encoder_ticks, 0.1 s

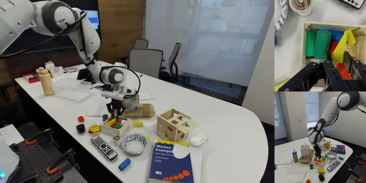R joints 4 54 -1 -96 -4 131 -13, 566 22 85, -32 -9 -94, -32 95 2, 27. Camera 34 -595 659, 70 57 -43, 63 -78 -1
2099,2658,2034,953,2001,3539,1902,27

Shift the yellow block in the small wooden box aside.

2115,2664,2030,957,1952,3539,1855,0
